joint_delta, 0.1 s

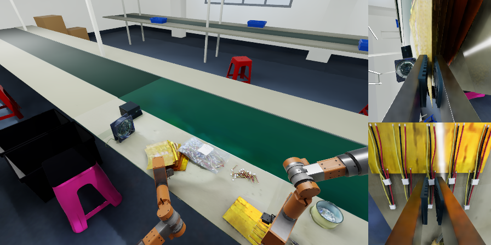R joints -6 60 -28 -113 71 64 45, 291 -294 14, 1 -1 -100, 70 -71 1, 7. L joints -89 -109 138 -88 72 68 24, 556 116 52, 89 20 -41, -40 -10 -91, 6. Torso joints 98. Base. Camera 57 0 686, 79 0 -61, 0 -100 -1

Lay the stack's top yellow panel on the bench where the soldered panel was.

R500500500500500500500493 L500500500499498501501494
